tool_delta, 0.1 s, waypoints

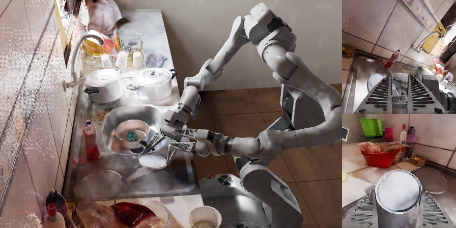R -64 1135 1323, -48 49 -73, -83 1 55, 113. L 12 990 1273, -84 24 50, 30 -56 77, 42. Camera 1241, 0 56 83, 100 0 0

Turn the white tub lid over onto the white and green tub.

R542536463513546497493 L500500500501500500501
